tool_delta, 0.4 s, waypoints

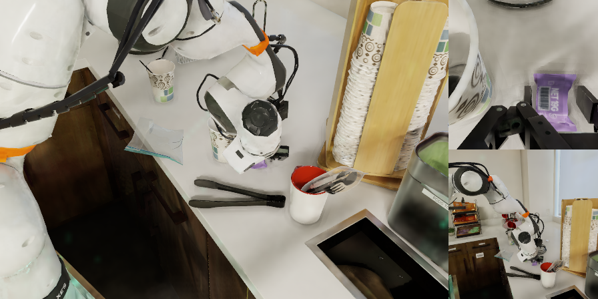R 94 754 827, 8 81 58, 99 0 -13, 53. Camera 768, 0 66 75, 100 0 0

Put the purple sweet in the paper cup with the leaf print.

R500500500500500500460
